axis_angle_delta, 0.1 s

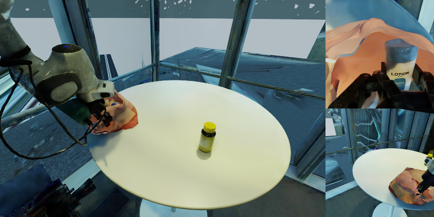R 456 222 20, 22 20 -95, -16 97 17, 46. Camera 230 -322 420, 64 56 -53, 66 -75 0

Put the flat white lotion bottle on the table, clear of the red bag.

position: -0.2 -0.2 -0.1; rotation: -0.33 0.39 0.86 1.2; gripper: 0.6
